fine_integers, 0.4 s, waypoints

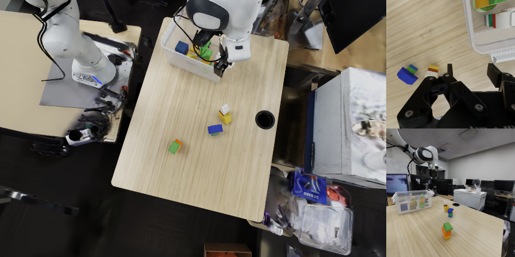R 607 -58 208, 1 -2 -100, 50 86 -1, 60. Camera 531 -458 876, -3 22 -98, 99 12 0
60657,-5831,20849,8119,30151,-296,6016

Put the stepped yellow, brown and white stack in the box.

63939,-18330,13398,12146,29026,-120,5990
